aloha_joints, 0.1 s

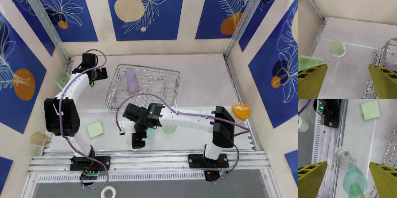R joints 71 96 79 -50 -9 -23, 102 74 140, -3 41 -91, 99 12 2, 93. L joints -4 99 79 -30 -11 -10, 464 308 163, 63 16 -76, 21 -98 -4, 92. Camera -191 -7 950, 52 0 -85, -2 -100 -1
[-0.062, 1.727, 1.372, -0.532, -0.197, -0.168, 0.99, 1.248, 1.677, 1.374, -0.876, -0.157, -0.405, 1.00]

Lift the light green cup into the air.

[0.016, 1.942, 1.571, -0.459, -0.325, -0.339, 1.00, 1.253, 1.694, 1.375, -0.871, -0.181, -0.416, 1.00]
